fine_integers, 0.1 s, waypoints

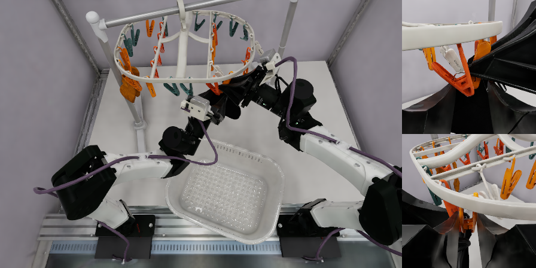R 337 -37 349, 52 83 19, 86 -50 -14, 18. L 325 -14 323, 79 -46 41, -51 -86 1, 40. Camera -113 10 856, 49 4 -87, 0 -100 -4
33697,-3692,34902,-14417,-6686,-16154,1815,32542,-1430,32314,14452,-3883,22373,3978

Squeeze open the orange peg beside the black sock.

33658,-3615,34597,-14545,-6716,-15983,0,32520,-1783,30343,14841,-4311,22126,2066
